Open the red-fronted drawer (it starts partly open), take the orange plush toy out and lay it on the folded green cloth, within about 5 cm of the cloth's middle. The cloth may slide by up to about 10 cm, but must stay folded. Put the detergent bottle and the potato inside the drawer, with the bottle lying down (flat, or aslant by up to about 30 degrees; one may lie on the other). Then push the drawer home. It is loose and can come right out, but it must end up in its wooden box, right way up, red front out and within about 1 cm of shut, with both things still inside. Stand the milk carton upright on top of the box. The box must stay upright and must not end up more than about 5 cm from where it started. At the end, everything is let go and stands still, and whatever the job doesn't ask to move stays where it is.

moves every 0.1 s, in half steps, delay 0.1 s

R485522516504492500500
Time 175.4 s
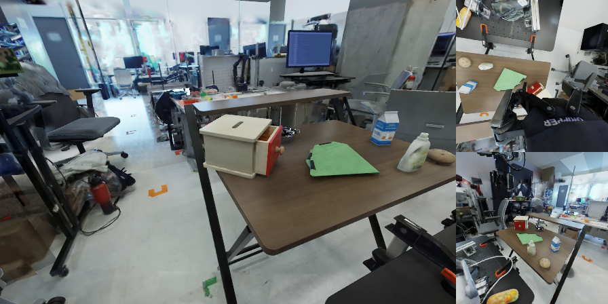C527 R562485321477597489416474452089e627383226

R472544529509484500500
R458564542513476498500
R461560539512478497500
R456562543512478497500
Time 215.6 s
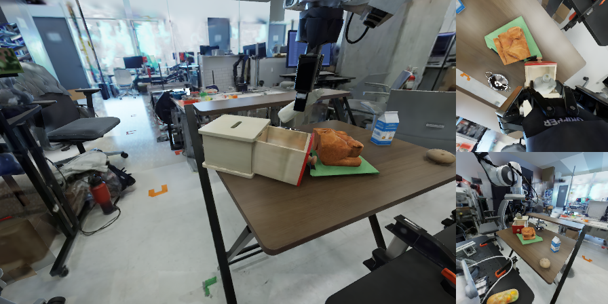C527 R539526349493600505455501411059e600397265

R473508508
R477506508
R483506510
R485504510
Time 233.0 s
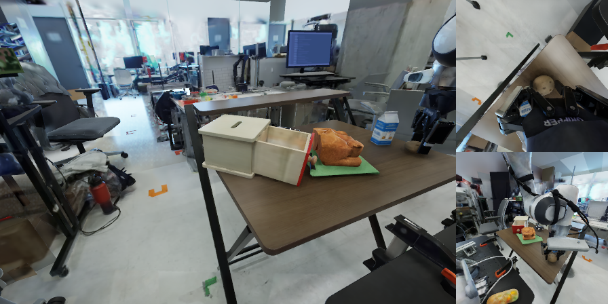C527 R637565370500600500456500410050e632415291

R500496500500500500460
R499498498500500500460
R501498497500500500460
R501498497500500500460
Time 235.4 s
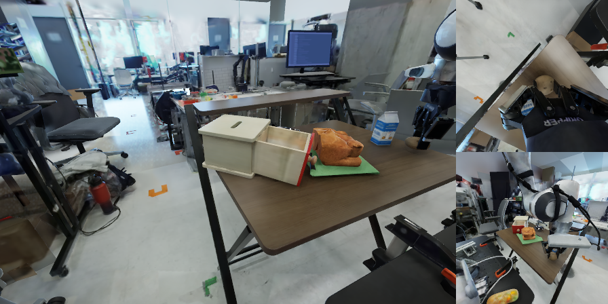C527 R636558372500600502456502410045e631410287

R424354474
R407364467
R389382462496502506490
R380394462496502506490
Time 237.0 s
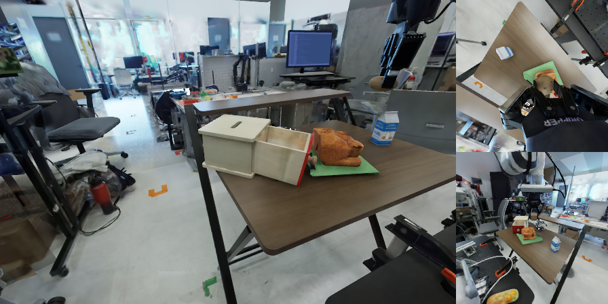C527 R588517361497600504456502410045e618391261

R422480486
R419482488
R405482487
R423484492
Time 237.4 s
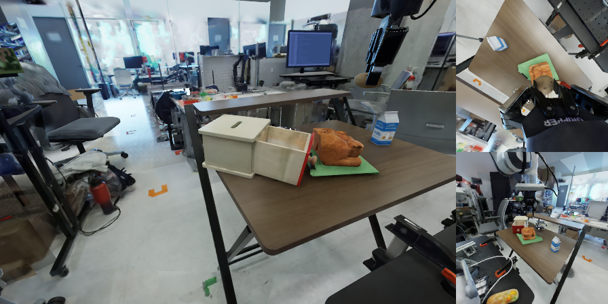C527 R577515359496600504456502410045e616390260

R420488494
R416494496497500504490
R405498496
R422500499
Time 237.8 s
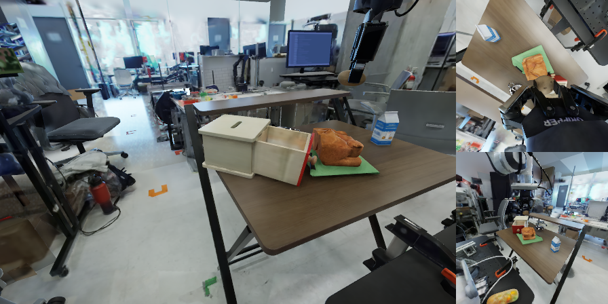C527 R565513356495600505456502410045e614390259

R418510504
R414518505
R403526506
R419524507
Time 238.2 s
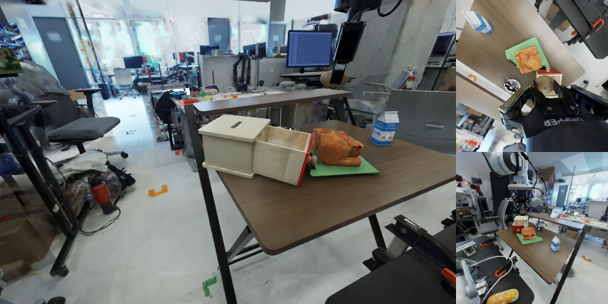C527 R554514353495600505456502410044e611392261

R418534510
R418544510497502504490
R409552510
R425544514
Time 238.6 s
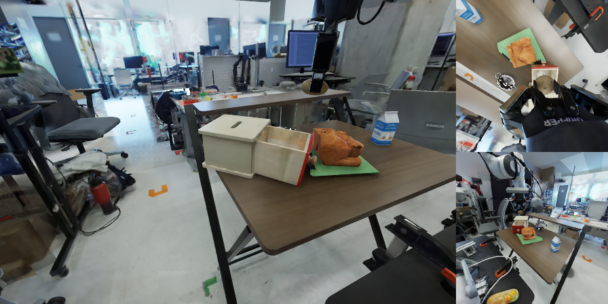C527 R544519352495600504456501410044e607394265

R430558516
R436570519
R435584517500500504490
R447568519
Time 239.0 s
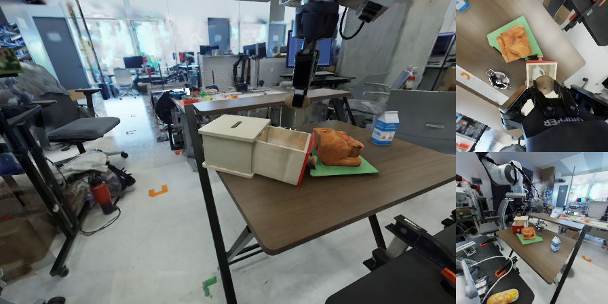C527 R536527351494600504456501410044e603399270

R458576520
R467578524
R474568524
R476568525
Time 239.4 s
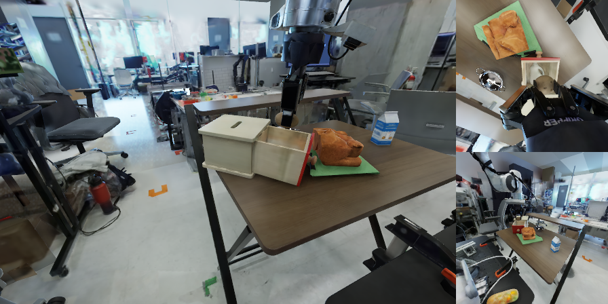C527 R533537351493600503456500410044e600403275

R478564524
R480560523
R482546522
R481540520
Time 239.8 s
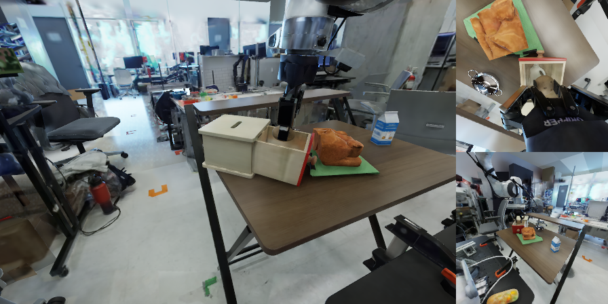C527 R532544351493600503456500410044e598407278

R481536520
R483534519
R483534519
R484534518
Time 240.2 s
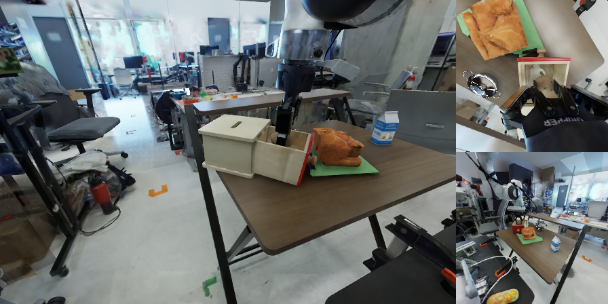C527 R532548351493600503456500410044e596410280

R485532520
R485532520
R484528518
R486524518
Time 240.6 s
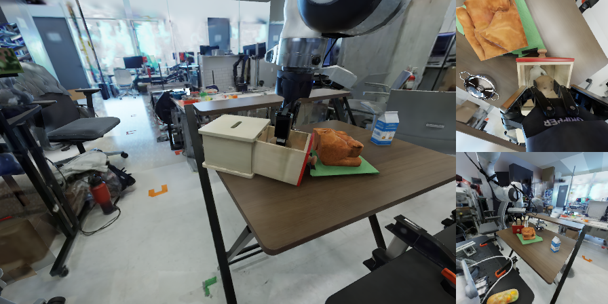C527 R532550352493600503456500410044e596411281

R486518518
R486514518
R486512518
R488512517
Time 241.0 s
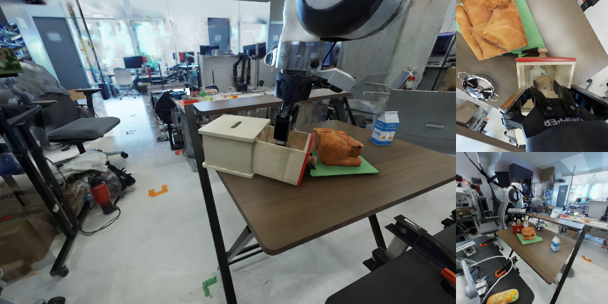C527 R531551352492600503456500410044e595412282

R489514514
R493512508500500500520
R495506504500500500520
R499502503500500500520
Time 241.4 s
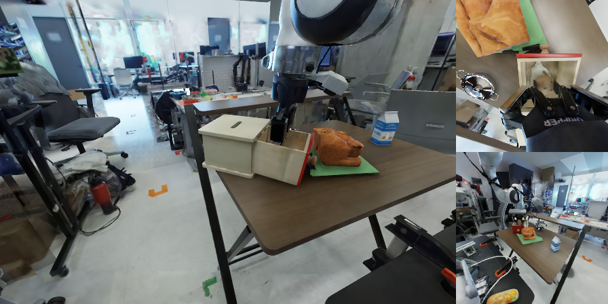C527 R530553354492600504456500410052e594414283

R500496500500500500512
R502496499
R503496496
R505496496
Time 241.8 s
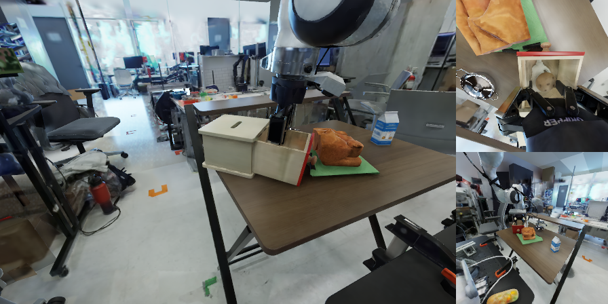C527 R529553354492600504456500410064e594414283

R505496496
R505498496
R505498496
R505498496
R505498496
R505498496
R505498496
R503496496
R503496496
R503496496
R501496497
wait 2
